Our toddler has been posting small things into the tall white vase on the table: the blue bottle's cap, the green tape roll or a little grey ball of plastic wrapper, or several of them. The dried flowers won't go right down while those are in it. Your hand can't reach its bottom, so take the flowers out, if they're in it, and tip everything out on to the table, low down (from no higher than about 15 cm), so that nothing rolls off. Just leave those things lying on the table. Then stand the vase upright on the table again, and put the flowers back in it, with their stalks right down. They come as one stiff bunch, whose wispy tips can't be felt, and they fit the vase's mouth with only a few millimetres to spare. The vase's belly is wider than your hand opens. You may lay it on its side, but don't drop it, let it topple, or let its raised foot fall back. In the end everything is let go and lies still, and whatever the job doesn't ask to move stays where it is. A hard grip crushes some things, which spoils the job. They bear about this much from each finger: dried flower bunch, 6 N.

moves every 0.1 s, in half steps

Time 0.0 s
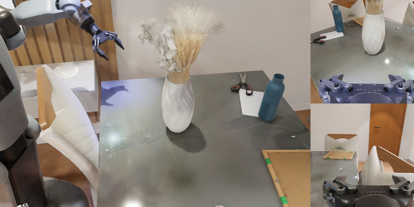C540 R446648313597526504505497400103e293661337 L459652512567559456443504418103e319621537

R505500510 L502498498
R508498521500496498500 L504496496
R518494551502492496500e494480472 L509492489498500496500e497466508
R528494568502490496500e497476462 L513488485496500494500e497456508
R534496602502484498500 L512490481496502494500
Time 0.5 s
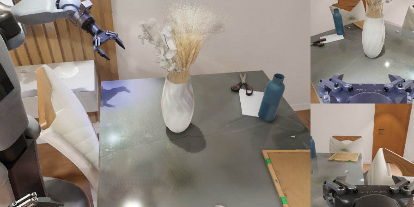C540 R450648320597524507508497400103e293659333 L460650510569557455444503417103e318616538

R542492617503482494500 L518484474495502492500
R548486626503480492500e540502453 L525480466493502491500e509482511
R549488628505480492500e549500442 L529476460491502489500e511474513
R547488631503478494500 L529478458491502489500
R547488629503478494500 L532474453489502487500
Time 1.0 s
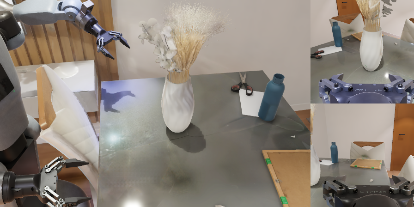C540 R461646350595519523524500403103e304661323 L467645503573548451443503418103e321614540

R548486626503480492500 L538468449487502485500
R548490626503482492500e594528472 L538466449487502485500e528502518
R548492624505482494500e601526478 L538466447487502485500e530498520
R548492624503480494500 L536472447489502487500
R550492624503480494500 L536470447489504485500
